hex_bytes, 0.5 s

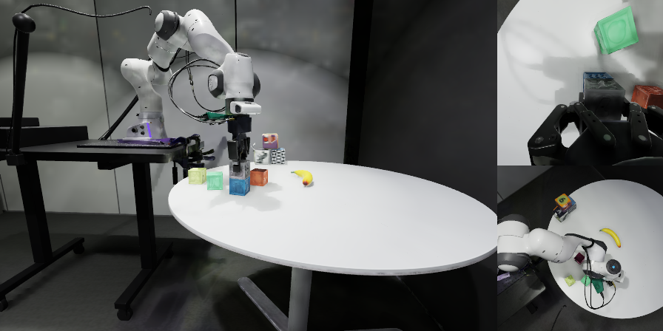R -28 160 741, 0 100 0, 32 0 95, 54. Camera 245, 0 20 98, 100 0 0

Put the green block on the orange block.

8BD84F61A7E383C7B5005
